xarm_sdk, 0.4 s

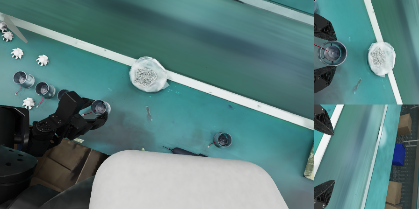R 381 -445 254, 77 31 -55, 38 -92 2, 92. L 208 267 113, 56 -21 -80, -37 -93 -2, 52. Camera 161 40 880, 16 6 -98, 35 -94 0
right.set_servo_cartesian([380.6, -444.6, 254.2, 177.9, -56.4, 24.1])
right.set_gripper_position(850)
left.set_servo_cartesian([208.2, 267.4, 112.5, -178.9, -36.6, -22.5])
left.set_gripper_position(475)

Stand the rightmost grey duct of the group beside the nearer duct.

left.set_servo_cartesian([206.4, 311.9, 105.3, -180.2, -36.3, 10.5])
left.set_gripper_position(90)
